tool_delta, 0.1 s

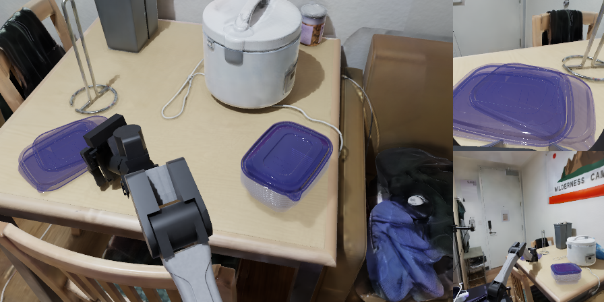R -308 743 680, -76 27 60, 61 -1 79, 57. Camera 753, 0 72 70, 100 0 0

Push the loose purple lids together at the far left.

R489487516503496501501
